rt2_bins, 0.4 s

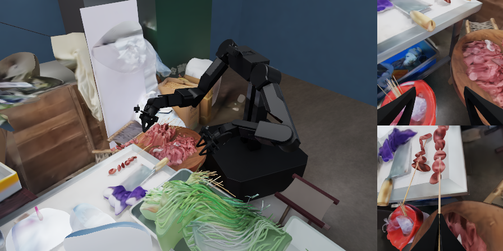R 629 36 220, 52 58 -62, 42 -81 -41, 0. L 391 265 190, 80 -15 -58, -19 -98 -1, 67. Camera 843 1303 1116, -29 -77 -56, -94 35 0

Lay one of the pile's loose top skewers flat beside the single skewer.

0 147 141 118 126 127 128 255 128 128 128 128 128 128 81
